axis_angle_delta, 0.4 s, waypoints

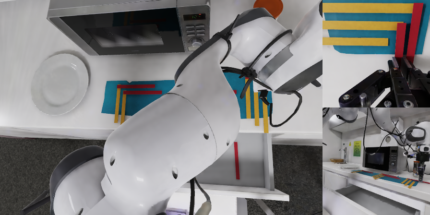R 527 -404 22, 0 0 -100, 100 1 0, 11. Camera 293 -198 714, 20 21 -96, 5 -98 -20

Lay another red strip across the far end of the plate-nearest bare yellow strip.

position: -0.2 0.2 -0.1; rotation: 0.13 0.85 0.51 0.2; gripper: 0.0
